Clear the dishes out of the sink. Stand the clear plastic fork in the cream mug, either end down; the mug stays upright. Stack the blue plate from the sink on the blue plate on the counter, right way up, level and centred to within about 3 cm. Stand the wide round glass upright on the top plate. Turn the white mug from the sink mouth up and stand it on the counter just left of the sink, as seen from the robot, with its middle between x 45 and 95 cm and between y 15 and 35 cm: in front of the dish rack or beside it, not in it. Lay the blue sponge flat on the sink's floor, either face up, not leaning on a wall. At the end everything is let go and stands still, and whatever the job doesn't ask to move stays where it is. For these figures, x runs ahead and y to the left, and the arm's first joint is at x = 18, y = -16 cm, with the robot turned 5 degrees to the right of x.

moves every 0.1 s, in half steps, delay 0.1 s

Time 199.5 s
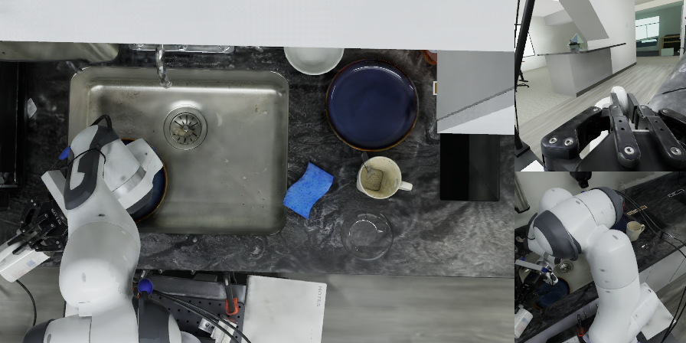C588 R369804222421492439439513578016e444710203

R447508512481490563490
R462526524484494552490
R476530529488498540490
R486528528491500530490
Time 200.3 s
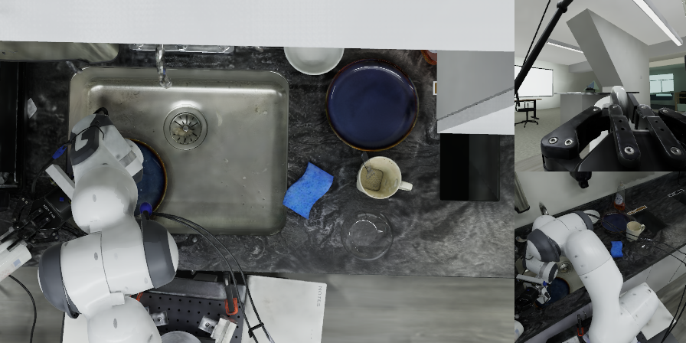C588 R364816225431464437432504573016e441736225

R566534571523502488490
R562536566527502480490
R550542553533502472490
R538546544539500466490
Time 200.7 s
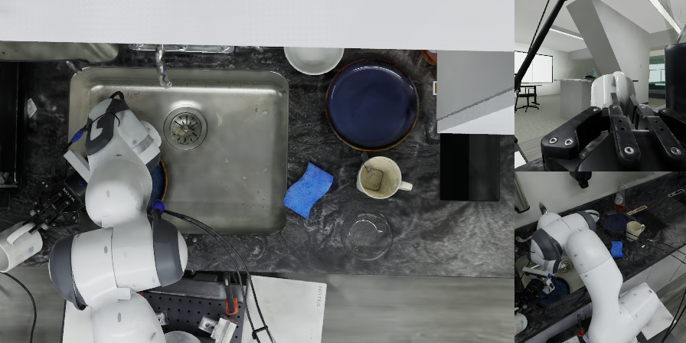C588 R374825235428477435433502574016e443737226

R522544528542500461490
R511538515543498458490
R499530503542498461490
R490522491540498461490
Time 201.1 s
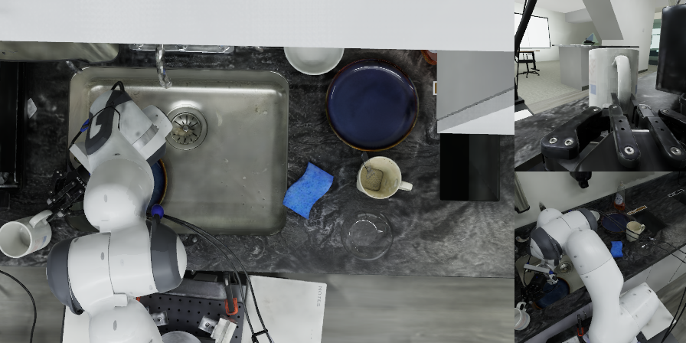C588 R378834239426501433433502574016e443734224

R490506484529500473490
R494492481518500485490
R499490484513502494490
R501490485508502497490
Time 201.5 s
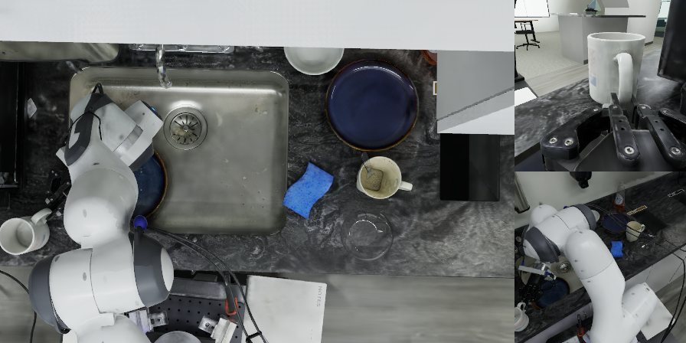C588 R376838239428519433432502573016e439727219

R502490487506502498490
R500488487
R500486487
R498486488
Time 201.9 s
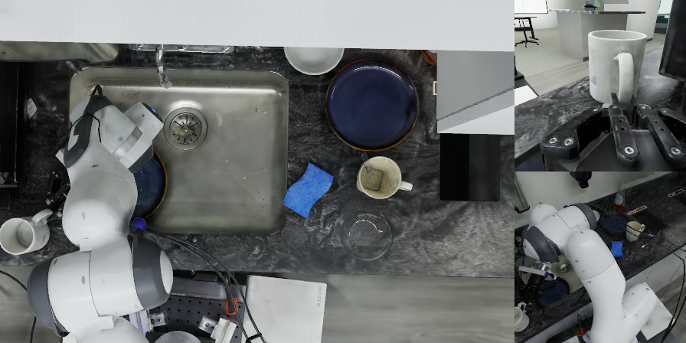C588 R377838239428520434433502574016e439726218

R499486490
R497486492
R497488497
R498488501
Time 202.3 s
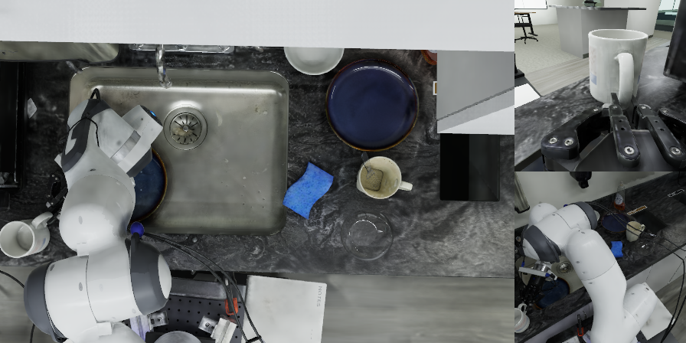C588 R377838237428522434432501574016e439724217

R497488505
R497490505
R497490505
R497490505
R497490505
R497490505
R497490505
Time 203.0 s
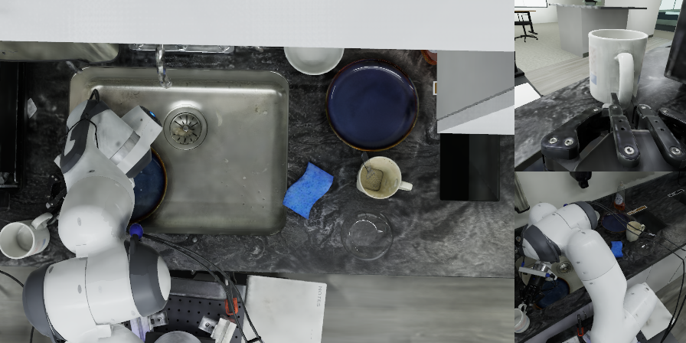C588 R377837237428522434432500574016e439723216

R497492505
R499496504
R499498504
hold
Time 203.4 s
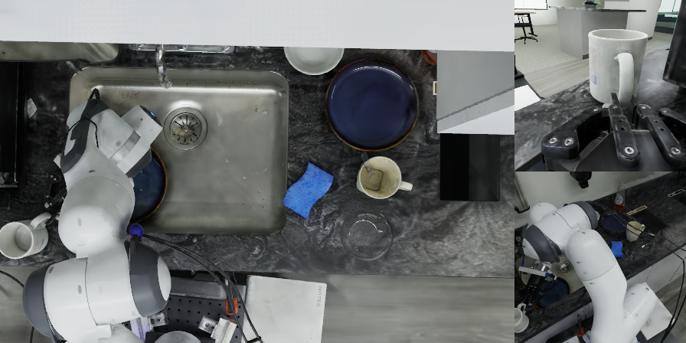C588 R377836237428521434433500574016e439723216

hold
hold
hold
hold
R498504501498500501519
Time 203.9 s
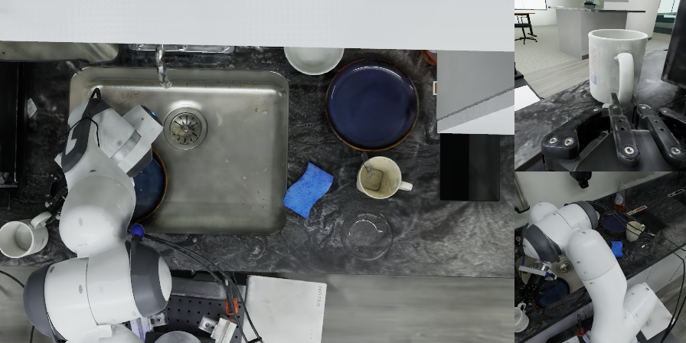C588 R377836238428521434433500574016e439723216

R500504500498500501519
R518498515498500501519
R537500534501500497512
R560502541509502497500
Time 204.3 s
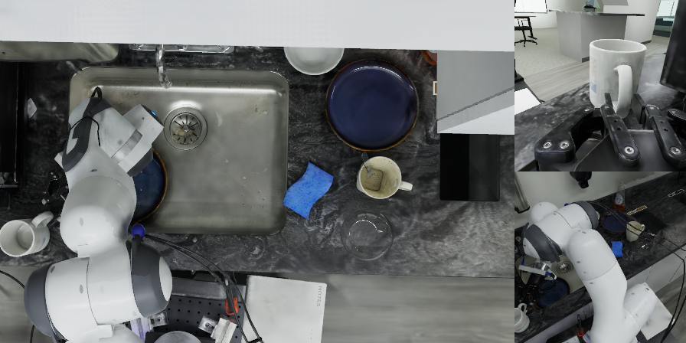C588 R377834239427519435433499574035e440723216

R581504540520502497500
R608508531537504498500
R626504523554504498500
R639510516569504498500
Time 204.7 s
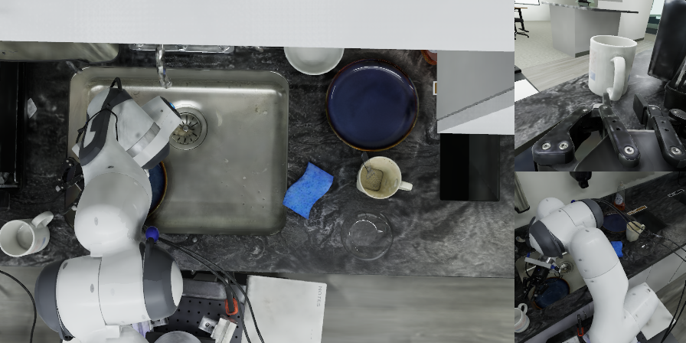C588 R389833247424524440437490577035e445721215

R645516510578502495500
R643526504582498493500
R640534501584494493500
R636546503583488491500
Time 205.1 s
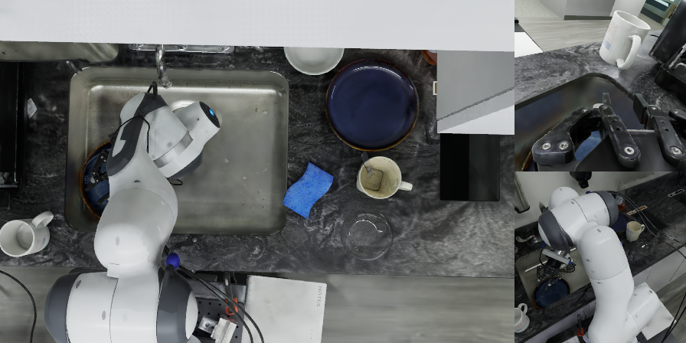C588 R409835253421543456440463571035e451713209

R634552503583484491500
R633558506582478487494
R632562508582476485494
R626566510582474481495
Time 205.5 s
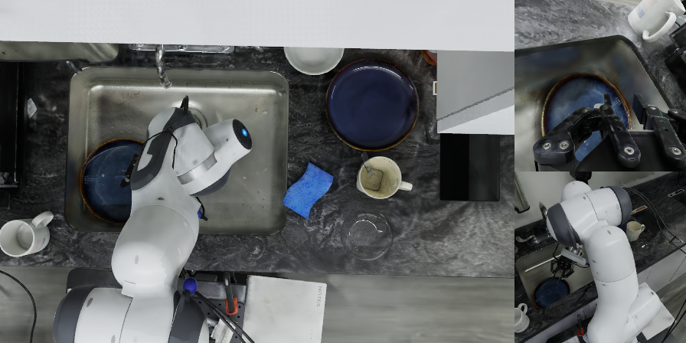C588 R428842257424559473436441549029e456709204

R622570511580474481500
R598574509574476481500
R575578510566480482500
R545588508556482483500
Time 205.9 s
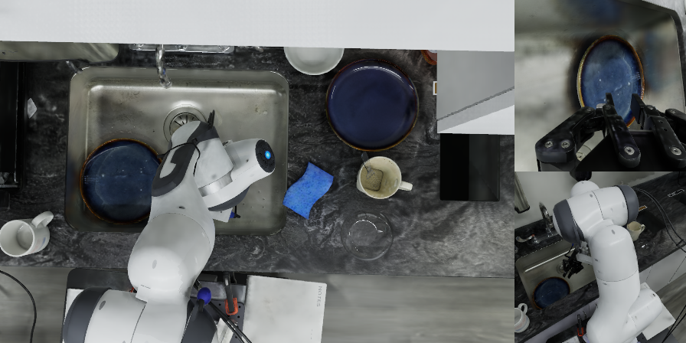C588 R443852260430571490429433520028e459709203

R523598507547484484500
R501600502532486487500
R488600496519488487500
R492574494511490490500
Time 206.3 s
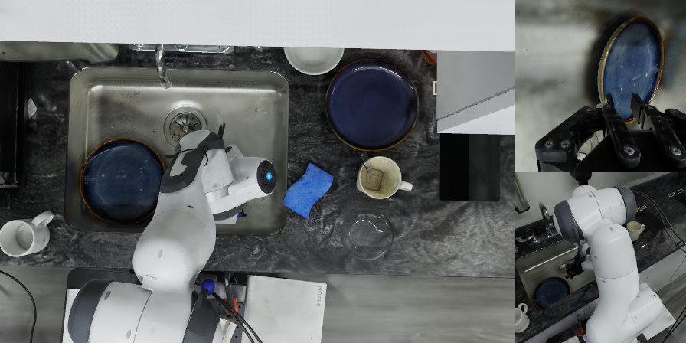C588 R444861262432573500427432507028e460711206

R502550499509492490500
R512530504509492490500
R519520506509494490500
R518518504509494490500
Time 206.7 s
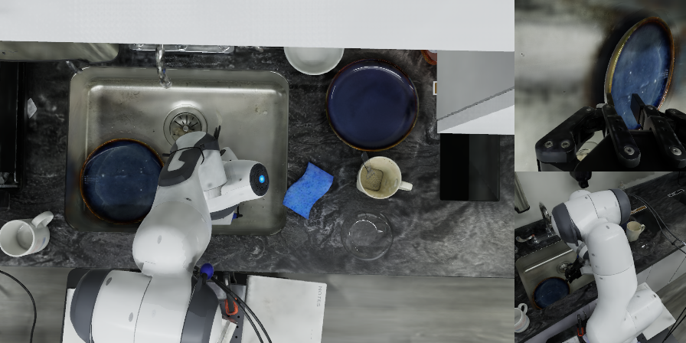C588 R441867261432574500426433505028e459714209

R518518502508494491500
R515516499506494492500
R508512497503496495500
R503508497
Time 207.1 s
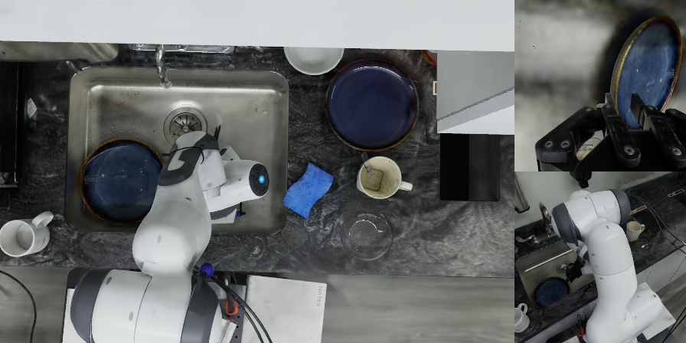C588 R443869262435576501424435501028e459715210

R501504497
hold
hold
hold
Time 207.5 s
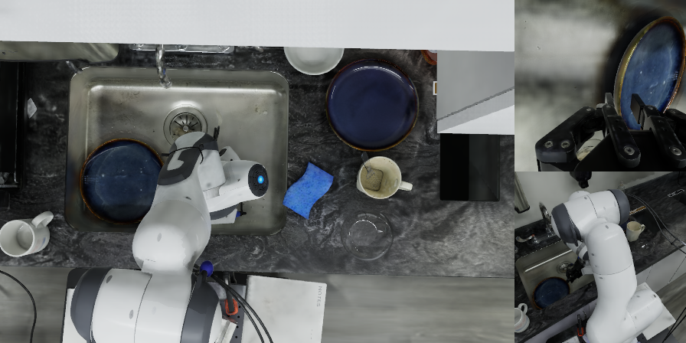C588 R443869261436577500423436501028e459715211

hold
R489512499
R477526499
R468536500
R466544501
R471540501
R478534503
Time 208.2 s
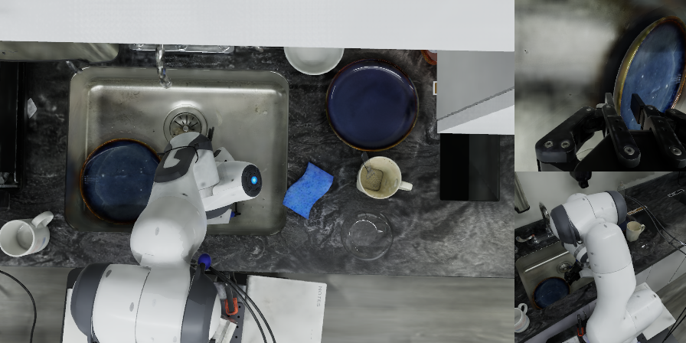C588 R439874261435576500424435501028e459717213

R487522504
R494512506
R496506508
R497504505
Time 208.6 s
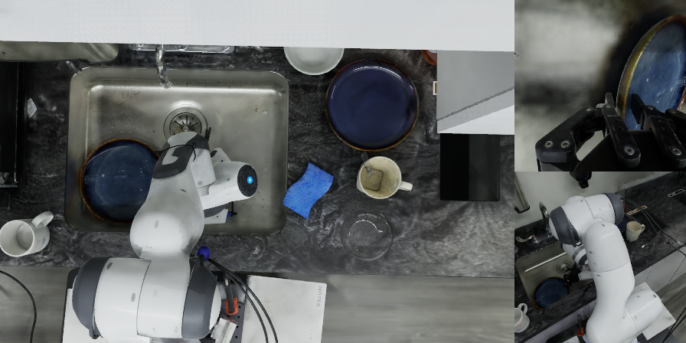C588 R437876261435576500424435501028e458719214

R497504503502502499471
R497504503500502500471
R498504501500500500474
R499506498499500498483
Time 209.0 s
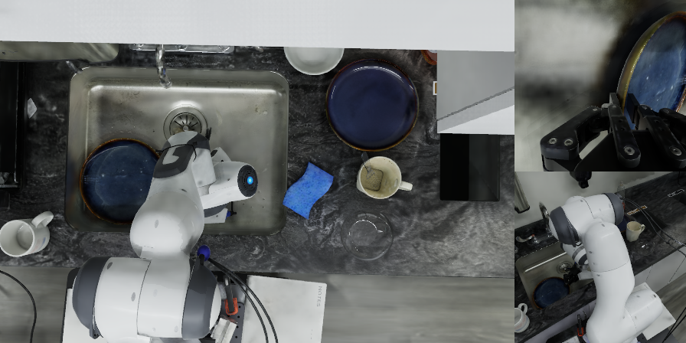C588 R437876261435576501424435501017e458720214

R499506498499500498483
R499506498499500498483
R499506498
R499506498
R499506498
R499506498
R504494501499500504490
R510482505500500513490
R518458509499500523490
R528434514499500534490
R549408519500506532490
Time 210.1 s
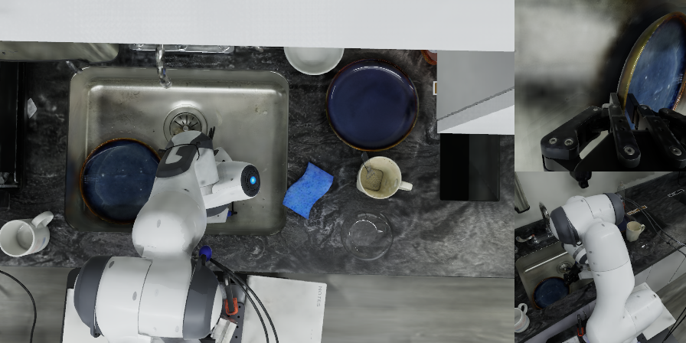C588 R437874262431572501428431501015e460720214

R567390522500510525484
R588368523499520515486
R598344522498526511486
R602322520497532510486
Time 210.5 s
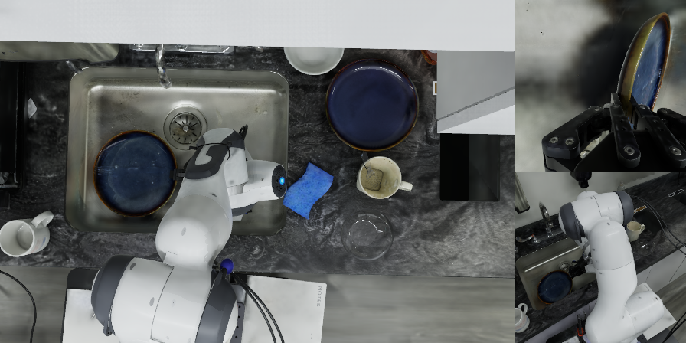C588 R448867266426567507433426505013e466718211

R603310518499536509490
R603308510499538509490
R599310505498538511490
R598318503498538511490
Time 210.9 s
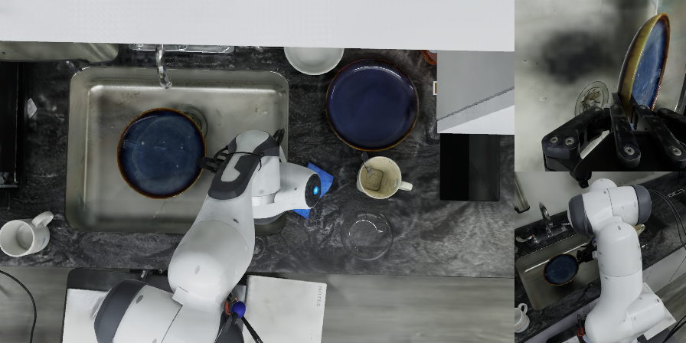C588 R470845274430568523434427518013e469708199

R601326504498540511490
R604336509498542511490
R608342514498542511490
R613352523495542510490
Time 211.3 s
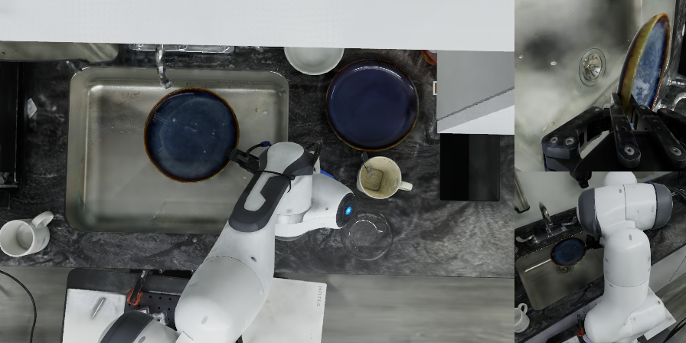C588 R488827278437568538440426531013e470701189

R618358532495542510490
R622370541497544510490
R627380546497546510490
R632394553498548507490
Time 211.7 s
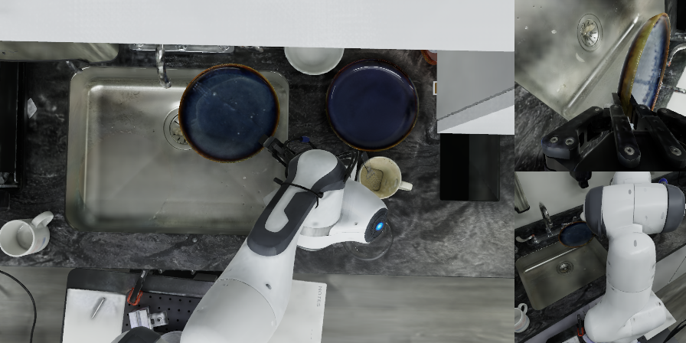C588 R505814284446568549448426543013e471699184

R637402561500550506490
R641414568503552508490
R646424575503552509490
R656440574505548509490
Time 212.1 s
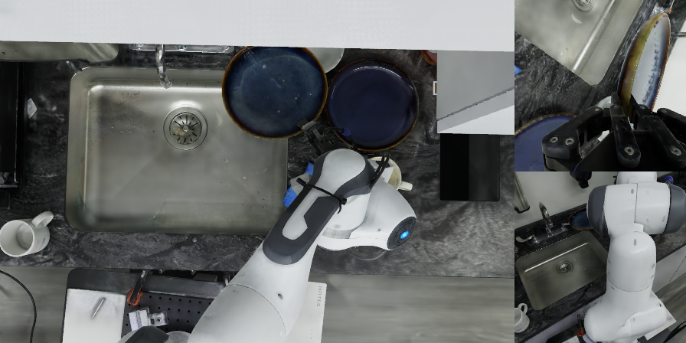C588 R526804292460568561460427555013e473700184

R663452571508546510490
R671472556508536512490
R677488542508526512490
R664516510508506512490
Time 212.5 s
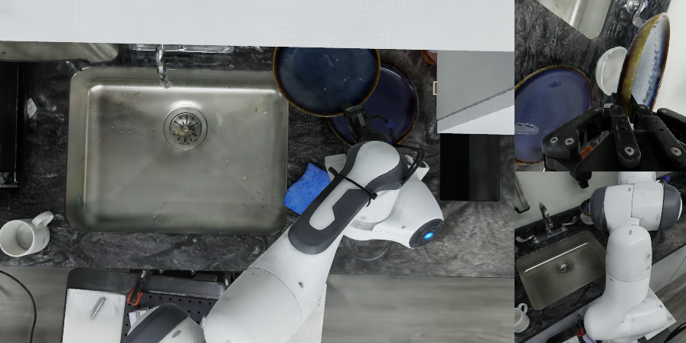C588 R552801300475566571474425561013e481707192

R647534486508486512490
R624556460508468512490
R609570442510456509490
R588572443511456509490
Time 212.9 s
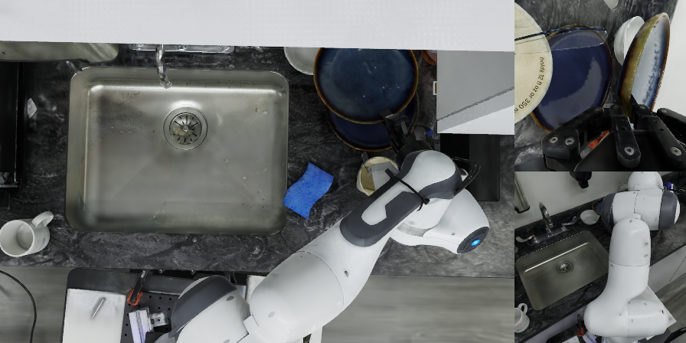C588 R569810296469564570474423558013e493719197

R572570446509456508490
R547560469508466506490
R527548487506474504490
R509532501504484505490
